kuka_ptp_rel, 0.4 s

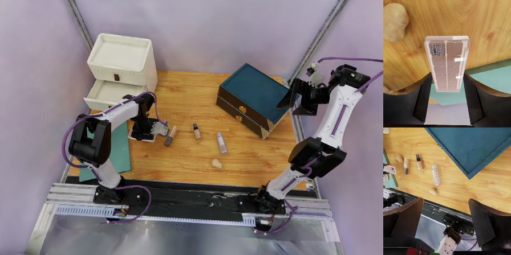R joints -27 99 116 -92 -38 -19, 313 -359 302, 45 45 -77, 6 -88 -48, 85. L joints -16 96 64 -57 5 81, 282 248 69, -1 -9 -100, -99 12 0, 53. Camera -182 6 949, 51 1 -86, 5 -100 3

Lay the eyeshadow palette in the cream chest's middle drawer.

L: GRIP(11.7)
